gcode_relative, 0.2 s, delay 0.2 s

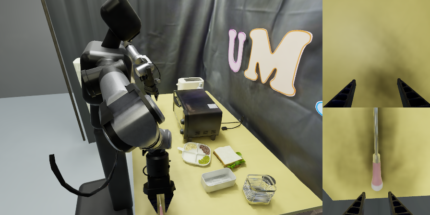R 114 -463 43, -6 -33 -94, 98 -17 0, 33. L 288 345 117, 28 20 -94, 57 -82 0, 59. Camera 14 -826 728, 24 83 -50, 96 -28 -1

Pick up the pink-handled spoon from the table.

T1 G91 G1 X-0.5 Y-1.8 Z-5.9 A0.3 B0.1 C0.1 S27.6
T2 G91 G1 X0.0 Y0.0 Z0.0 A0.0 B0.0 C0.0 S59.9
